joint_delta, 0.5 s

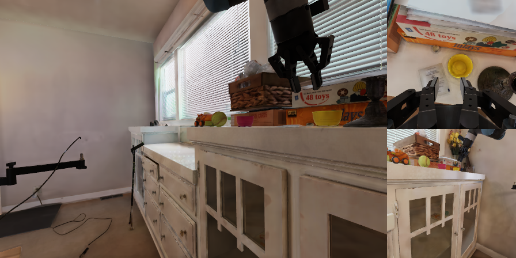R joints -215 -55 90 -148 -78 -26, 720 -284 101, 43 -5 -90, -12 -99 0, 35. Camera 233 -449 14, 65 76 -3, 76 -65 -3

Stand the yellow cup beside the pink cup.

R529548477449441505499
